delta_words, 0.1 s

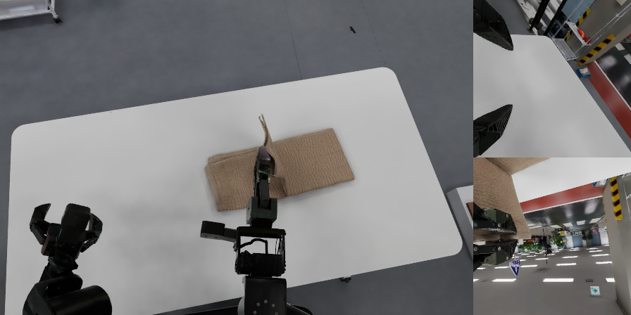R 59 789 317, 4 4 100, 12 -99 3, 10. L -422 922 222, -27 63 73, 85 50 -13, 95. Camera 999, 0 93 36, 100 0 0

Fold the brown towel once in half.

R left 22 down 17 near 8 tipnear 1 tipleft 3 close 10
